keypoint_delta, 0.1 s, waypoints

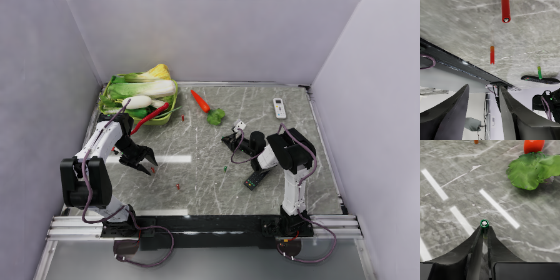R 88 918 574, -77 17 62, 63 -1 78, 9. L -213 832 380, 33 93 -17, 47 0 88, 40. Camera 953, 2 85 52, 100 -2 0

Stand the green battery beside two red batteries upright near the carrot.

R502497503507495511495496496 L501500501501500502495500495
